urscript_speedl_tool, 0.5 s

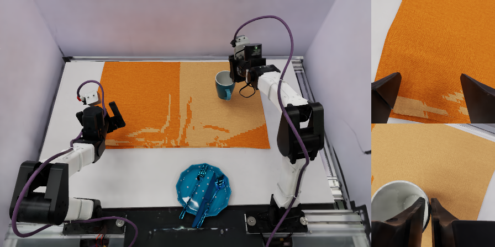R 197 809 709, -25 62 74, 95 0 33, 8. L -287 867 533, -12 47 87, 95 -19 24, 85. Camera 964, 1 86 51, 100 -1 0

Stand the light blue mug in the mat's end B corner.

speedl(in_tool([0.034, 0.090, 0.076, -0.58, 0.01, 0.37]), a=5) # right
rq_move(255) # right
speedl(in_tool([0.000, 0.000, 0.000, 0.00, 0.00, 0.00]), a=5) # left
rq_move(0) # left
